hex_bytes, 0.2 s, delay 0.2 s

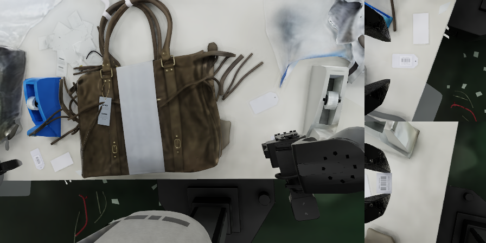R 77 759 -104, -1 100 -2, -97 -1 -25, 38. L -788 736 -214, 0 100 0, -91 0 -40, 70. Camera 850, -25 97 -6, 97 25 0

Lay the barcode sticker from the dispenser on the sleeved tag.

6177FA8E07FC7FD710A338008008008008008003D9
